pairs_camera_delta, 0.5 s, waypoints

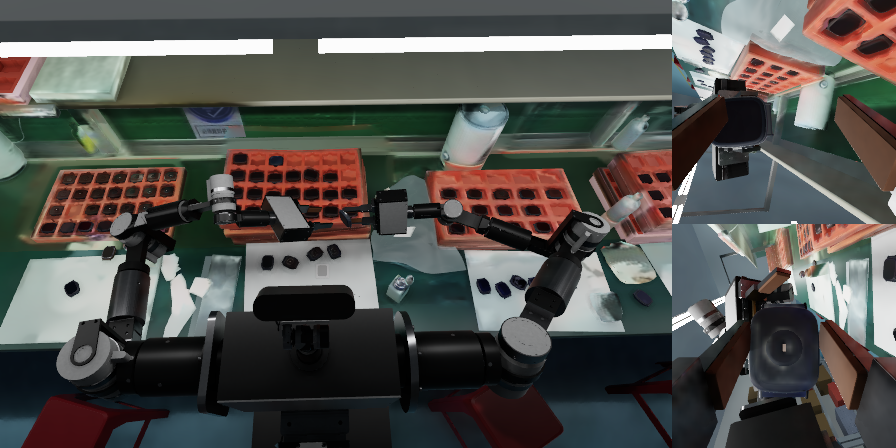R 38 -24 1125, -99 6 10, 11 66 74, 40. L -38 -20 1127, 79 -3 61, -47 -67 58, 62. Camera 1271, 1 -49 -87

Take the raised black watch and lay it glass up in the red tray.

R: position x=-1 y=+0 z=+0 rotation rx=+0.0 ry=-0.1 rz=+0.0 grip=-11 | L: position x=+30 y=+17 z=-19 rotation rx=-2.7 ry=+1.7 rz=-4.5 grip=-1
